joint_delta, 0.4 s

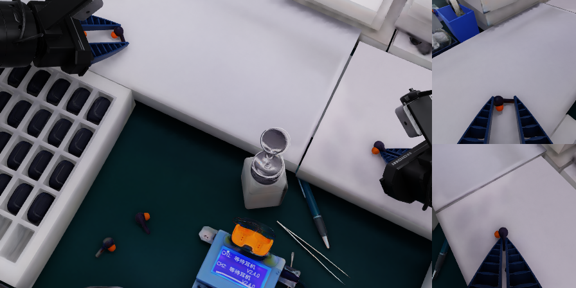R joints -36 -28 12 -74 125 -69 43, 490 -134 53, 31 48 -82, 84 -54 0, 4. L joints -20 28 19 -65 -106 -64 -12, 490 315 57, 64 -50 -59, -65 -76 -5, 29. Camera 146 -20 861, 29 14 -95, 43 -90 0

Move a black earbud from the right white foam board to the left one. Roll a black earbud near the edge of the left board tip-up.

R471496500454519458574496 L526524472359423476381489
